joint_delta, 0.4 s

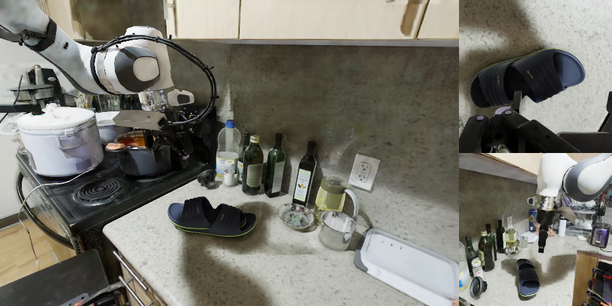R joints 11 -13 17 -142 -2 133 2, 422 202 251, 10 -5 -99, -42 90 -9, 87. Camera 174 -359 559, 58 70 -41, 78 -62 3

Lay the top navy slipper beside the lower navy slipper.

R504722513578231607511500
